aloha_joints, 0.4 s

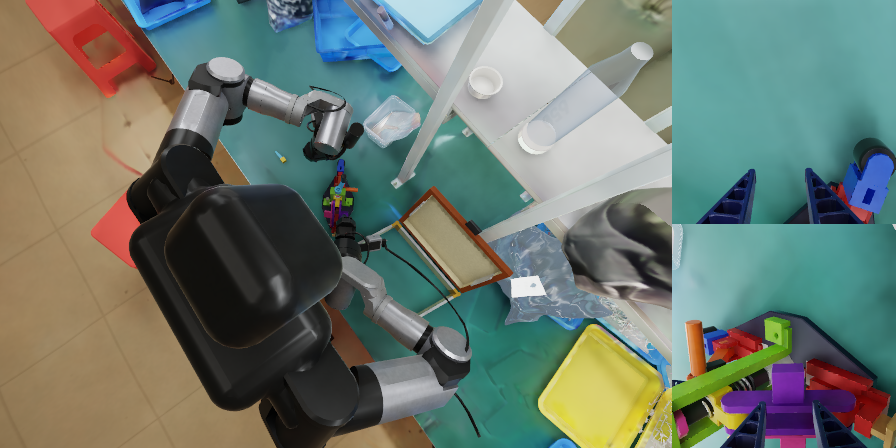R joints -61 -39 97 -124 4 56 78, 273 67 87, 49 52 -70, -45 -54 -71, 30. L joints -52 59 -57 -102 62 91 -30, 336 282 82, -2 25 -97, 91 -39 -12, 33. Camera 118 -109 1044, 13 19 -97, 81 -58 0
[-0.900, 1.029, -0.997, -1.774, 1.075, 1.589, -0.526, 0.32, -1.057, -0.685, 1.689, -2.157, 0.063, 0.984, 1.353, 0.29]

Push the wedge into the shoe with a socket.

[-0.885, 1.075, -1.204, -1.889, 0.938, 1.619, -0.942, 0.30, -1.057, -0.685, 1.689, -2.157, 0.063, 0.984, 1.353, 0.29]
